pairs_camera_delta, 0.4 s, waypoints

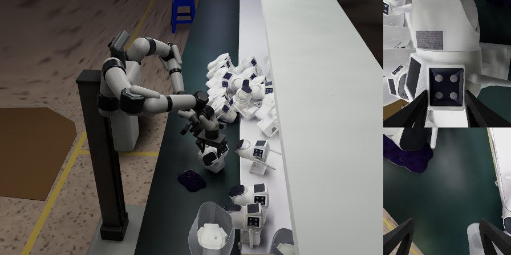R 82 109 1665, 0 83 56, 88 26 -39, 72. L 80 55 1908, 55 81 -20, -44 48 76, 41. Camera 1278, 0 -83 -56

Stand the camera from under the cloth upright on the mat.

R: position x=+0 y=+0 z=+0 grip=+1 | L: position x=+2 y=+9 z=+2 rotation rx=-0.1 ry=+0.2 rz=-0.3 grip=-41
